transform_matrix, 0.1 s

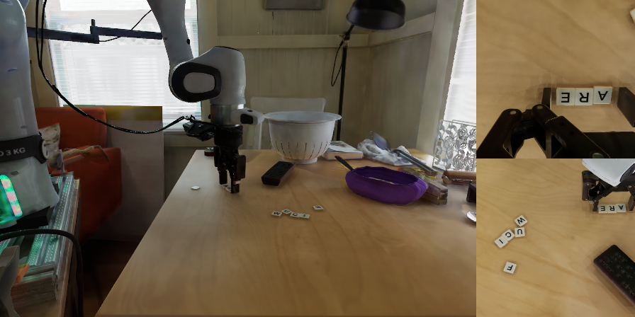R 452 27 10, -1 0 -100, -4 100 0, 70. Camera 165 -665 291, 40 88 -26, 91 -42 -1
matrix: -0.999 -0.042 -0.006 0.452 -0.042 0.999 -0.002 0.027 0.006 -0.002 -1.000 0.010; gripper: 0.070

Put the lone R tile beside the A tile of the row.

matrix: -0.999 -0.053 -0.006 0.451 -0.053 0.999 0.001 0.029 0.006 0.001 -1.000 0.027; gripper: 0.071
